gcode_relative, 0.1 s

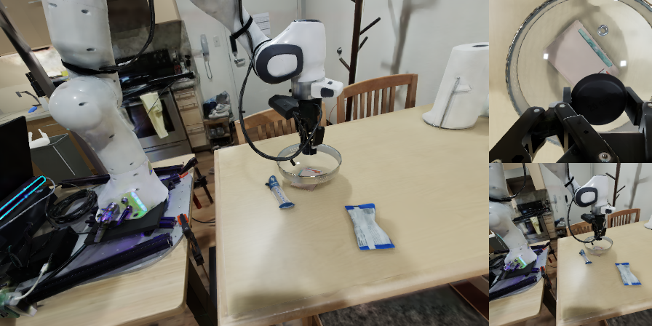R 550 -24 122, 0 0 -100, -8 100 0, 55. Camera 304 -589 479, 5 84 -53, 97 -17 -17

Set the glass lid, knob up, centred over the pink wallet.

G91 G1 X-0.5 Y-0.4 Z-1.8 A0.0 B0.0 C0.0 S15.1
